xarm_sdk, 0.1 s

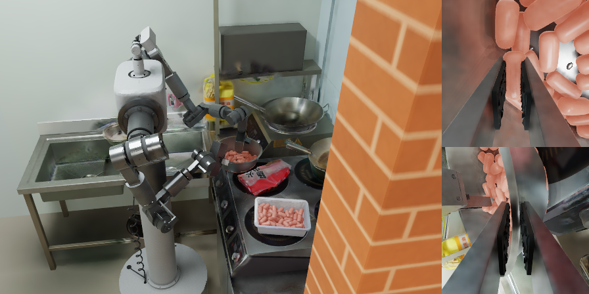R 375 92 101, 51 60 -62, -40 -47 -79, 8. L 472 257 50, 1 31 -95, -29 -91 -30, 10. Camera 116 -1552 1328, 11 82 -56, 99 -14 0
right.set_servo_cartesian([374.9, 92.2, 100.8, -128.1, 0.2, -40.3])
right.set_gripper_position(75)
left.set_servo_cartesian([472.2, 256.6, 49.8, -162.2, 4.6, -16.3])
left.set_gripper_position(90)

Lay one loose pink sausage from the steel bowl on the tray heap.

right.set_servo_cartesian([374.9, 92.2, 100.8, -128.2, 0.3, -40.3])
right.set_gripper_position(32)
left.set_servo_cartesian([472.8, 253.3, 77.9, -165.8, 5.3, -27.7])
left.set_gripper_position(73)
